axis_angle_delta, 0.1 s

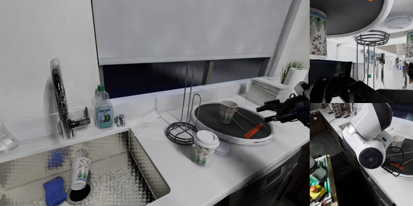R 505 -118 154, 50 72 -48, -83 56 -1, 84. Camera 135 556 462, 84 -36 -41, -37 -93 4

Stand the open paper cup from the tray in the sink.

position: 4.2 -4.7 0.0; rotation: -0.13 0.30 -0.94 6.3
